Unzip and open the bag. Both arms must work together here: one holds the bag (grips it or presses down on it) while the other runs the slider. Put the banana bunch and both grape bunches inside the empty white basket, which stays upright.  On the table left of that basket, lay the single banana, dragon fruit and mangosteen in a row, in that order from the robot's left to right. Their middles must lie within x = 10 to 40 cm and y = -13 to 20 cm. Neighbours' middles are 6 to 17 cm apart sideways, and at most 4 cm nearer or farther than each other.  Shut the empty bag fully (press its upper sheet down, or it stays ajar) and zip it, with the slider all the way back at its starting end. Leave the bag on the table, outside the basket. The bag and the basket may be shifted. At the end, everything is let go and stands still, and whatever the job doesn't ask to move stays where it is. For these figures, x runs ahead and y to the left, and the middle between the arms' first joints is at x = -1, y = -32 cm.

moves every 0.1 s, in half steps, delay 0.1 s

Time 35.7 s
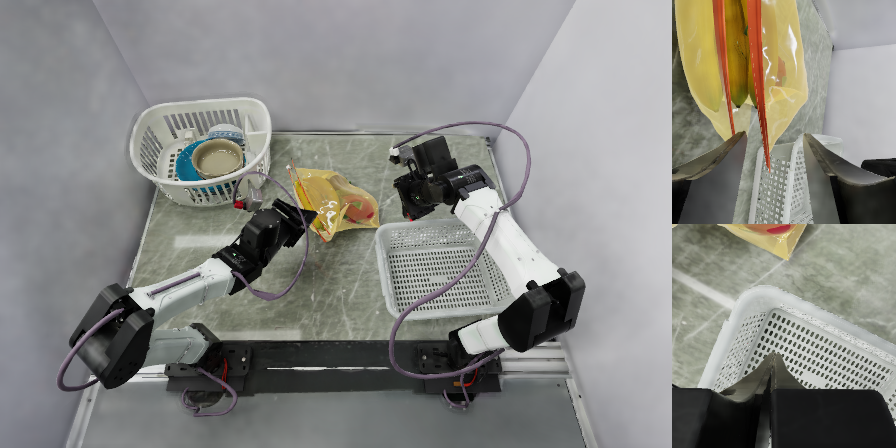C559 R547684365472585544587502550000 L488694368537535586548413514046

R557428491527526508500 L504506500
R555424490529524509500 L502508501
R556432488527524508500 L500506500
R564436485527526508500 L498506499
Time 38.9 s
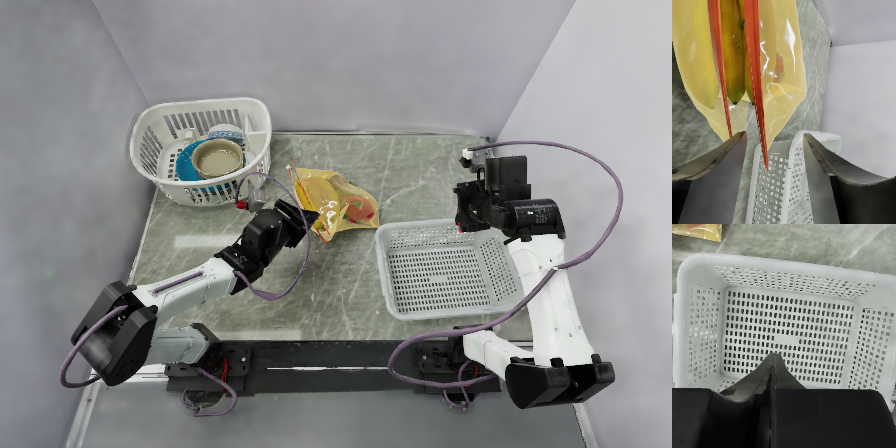C559 R573671353487578562598500520000 L489695368539535585547413515046

R499502497
R499504497
R499502497
R499502497
R499502497
L506504511
L511510520
L515514529
L519512535
L519496535506500496500
L519480535510500493500
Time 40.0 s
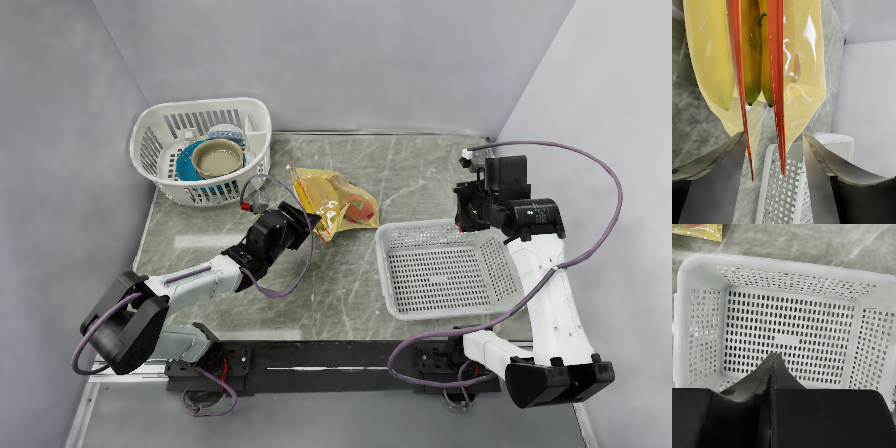C559 R573671353487578562598500520000 L490701369538540584550415518046

L518468537512500492500
L518466539512500492500
L518466539512500492500
L515468540512500492500
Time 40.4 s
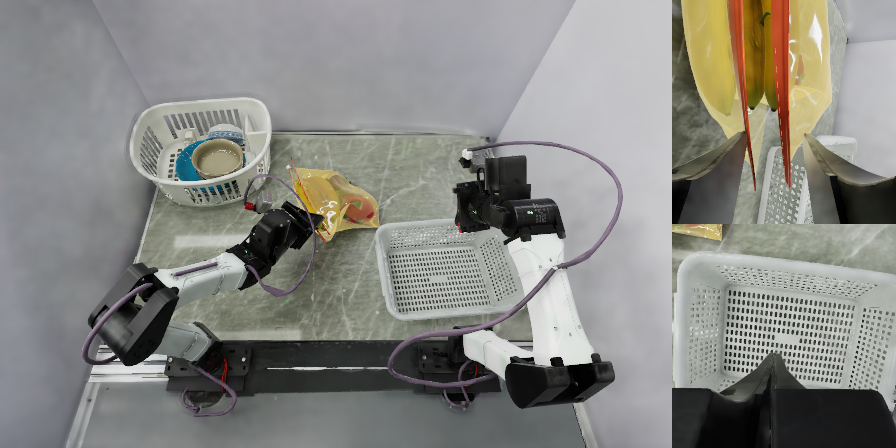C559 R573671353487578561598501520000 L491703371538540583550415518046

L515466540512500492500
L516464542512500492500
L514466537511500494500
L512466532511500494500
